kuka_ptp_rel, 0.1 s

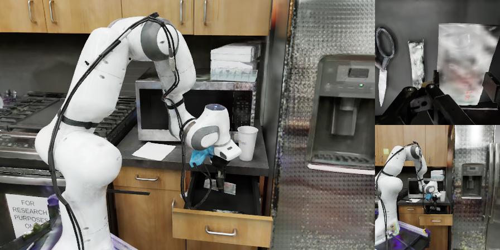R joints -3 26 -4 -132 14 169 43, 561 -83 -39, 18 -1 -98, 88 44 16, 60. Camera -383 -598 608, 76 55 -35, 59 -81 0

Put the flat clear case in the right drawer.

PTP_REL {A1 0.34, A2 1.15, A3 -0.22, A4 0.55, A5 -0.11, A6 0.38, A7 0.33}
GRIP(19.3)
